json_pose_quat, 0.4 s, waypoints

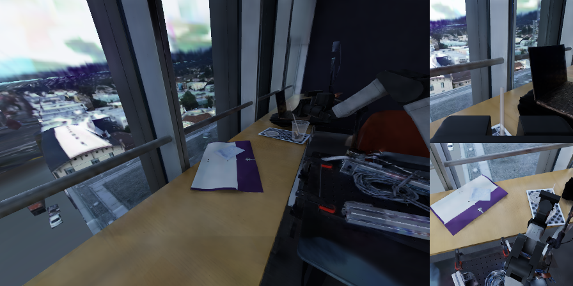R 491 -413 178, 76 -65 5, -65 -76 -1, 3. Camera 350 599 412, 56 -72 -41, -81 -59 -7
{"arm": {"position": [0.491, -0.413, 0.178], "rotation": [0.247, 0.647, -0.239, 0.680], "gripper": 0.003}}

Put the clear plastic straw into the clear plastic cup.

{"arm": {"position": [0.483, -0.419, 0.151], "rotation": [0.251, 0.652, -0.246, 0.671], "gripper": 0.000}}
